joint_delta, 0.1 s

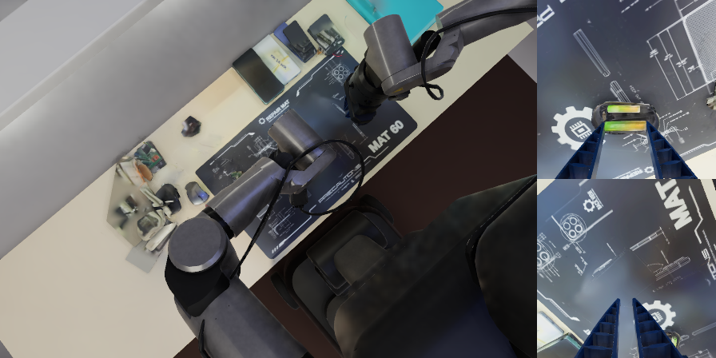R joints -74 -68 92 -112 107 -60 -83, 315 -210 106, 2 2 -100, -86 50 -1, 14. L joints -74 22 -84 -88 -115 -74 33, 314 -4 66, 2 3 -100, 48 87 3, 43. Camera 246 111 883, 8 -6 -99, -64 -76 -1

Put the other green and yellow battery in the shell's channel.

R500500500500500500500501 L485485470527515529497490
